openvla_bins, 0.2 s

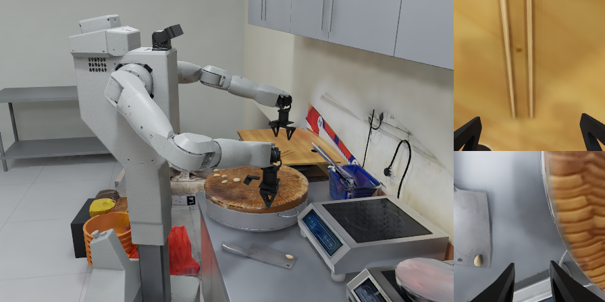R 171 210 1677, 0 94 34, 32 -32 89, 32. L 320 -83 2369, -1 95 31, -68 -23 69, 89. Camera 935, 0 -94 -34

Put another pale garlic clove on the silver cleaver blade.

119 117 145 127 123 126 96 128 128 128 128 128 128 255
